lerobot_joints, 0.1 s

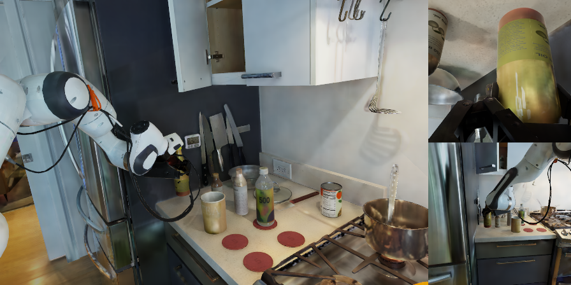R joints 29 43 -8 -96 24 183 -16, 782 275 153, 65 19 -74, -28 96 0, 63. Camera -1 -569 565, 75 62 -25, 62 -78 -9
{"j1.pos": 29.0, "j2.pos": 43.1, "j3.pos": -7.6, "j4.pos": -96.4, "j5.pos": 23.7, "j6.pos": 183.0, "j7.pos": -16.0, "grip.pos": 71}

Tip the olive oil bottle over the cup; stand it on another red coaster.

{"j1.pos": 27.2, "j2.pos": 42.2, "j3.pos": -5.9, "j4.pos": -97.7, "j5.pos": 24.1, "j6.pos": 183.5, "j7.pos": -16.8, "grip.pos": 25}
